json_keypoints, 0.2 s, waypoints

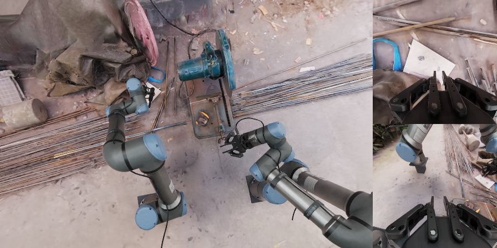R 262 -119 322, -12 70 -70, 98 17 0, 29. L 694 296 64, 5 1 -100, -94 34 -4, 18. Camera 252 84 1467, 15 -3 -99, -18 -98 0
{"right": {"points": [276.5, -203.1, 406.9, 237.9, -123.5, 322.3, 285.9, -115.0, 322.4]}, "left": {"points": [688.4, 294.4, 183.9, 676.1, 302.4, 63.2, 712.0, 289.2, 64.8]}}

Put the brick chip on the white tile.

{"right": {"points": [276.4, -203.0, 407.0, 237.9, -123.2, 322.4, 285.8, -114.8, 322.6]}, "left": {"points": [688.2, 294.3, 186.3, 676.0, 302.4, 65.6, 712.1, 289.2, 67.2]}}
